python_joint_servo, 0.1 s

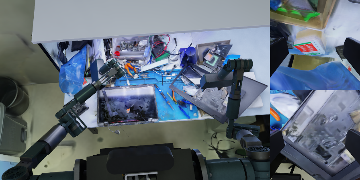R joints -71 73 100 -113 18 134 -4, 424 -417 131, 1 0 -100, 2 -100 0, 80. L joints -132 -106 146 -48 -3 111 37, 548 245 51, 1 56 -83, -100 -7 -6, 74. Camera 7 12 1297, 35 -2 -94, -8 -100 -1
right.servo_j([-1.237, 1.268, 1.741, -1.971, 0.309, 2.331, -0.064])
right.gripper.move(0.080)
left.servo_j([-2.297, -1.845, 2.543, -0.834, -0.049, 1.934, 0.654])
left.gripper.move(0.074)

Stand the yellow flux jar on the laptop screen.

right.servo_j([-1.242, 1.269, 1.740, -1.976, 0.309, 2.332, -0.062])
left.servo_j([-2.298, -1.834, 2.535, -0.846, -0.060, 1.927, 0.643])
left.gripper.move(0.073)
